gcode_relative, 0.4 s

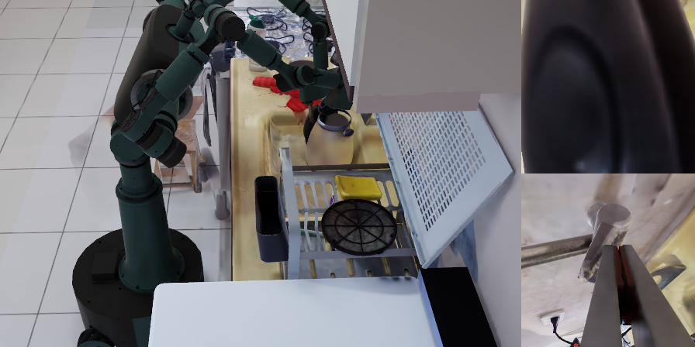R 789 -69 233, 77 45 -45, -38 -24 -89, 0. L 674 42 59, 8 -24 -97, 93 36 -2, 79. Base. Head 20 49. Camera 372 -1679 1270, 4 76 -64, 100 -6 0

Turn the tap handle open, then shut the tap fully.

T1 G91 G1 X16.1 Y1.5 Z9.3 A0.2 B-0.3 C0.2 S0.0
T2 G91 G1 X0.0 Y0.0 Z0.0 A0.0 B0.0 C0.0 S80.1
M100 (base) 0.0 0.0 -0.2
